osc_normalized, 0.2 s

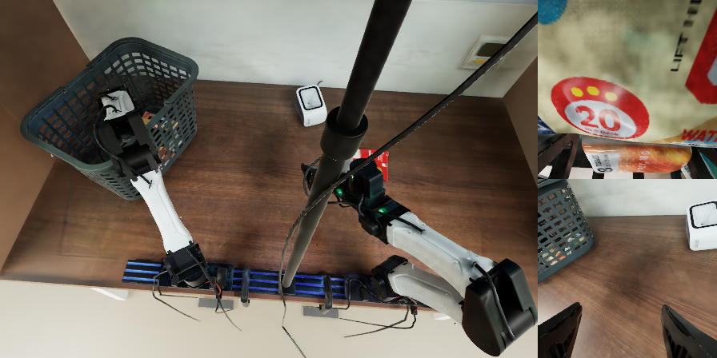R 272 -47 195, 73 59 -36, 49 -81 -32, 63. L 358 439 43, -10 -25 -96, 96 -29 -3, 85. Camera -191 47 913, 50 3 -87, 7 -100 1

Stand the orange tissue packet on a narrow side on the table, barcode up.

[0.000, 0.000, 0.000, 0.000, 0.000, 0.000, -0.34, -0.007, -0.010, -0.060, 0.004, -0.009, -0.001, -0.79]
